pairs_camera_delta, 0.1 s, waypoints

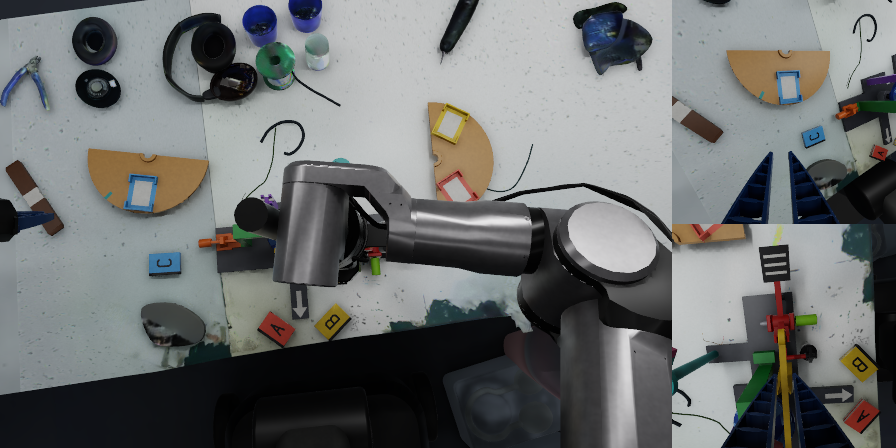R 11 34 744, 15 12 98, 5 99 -13, 15. L -438 -10 693, 34 -8 94, 94 13 -33, 15. Camera 859, 0 -17 -99

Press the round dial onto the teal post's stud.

R: position x=+0 y=-3 z=-6 rotation rx=+0.3 ry=-0.2 rz=-0.1 grip=-1 | L: position x=-1 y=-1 z=+0 rotation rx=+0.1 ry=-0.3 rz=+0.3 grip=-1
